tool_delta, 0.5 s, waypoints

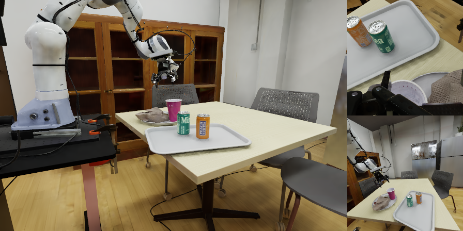R -50 109 1098, 3 62 -78, -97 20 12, 87. Camera 317, 0 25 97, 100 0 0

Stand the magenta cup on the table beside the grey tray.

R381503502534532454500
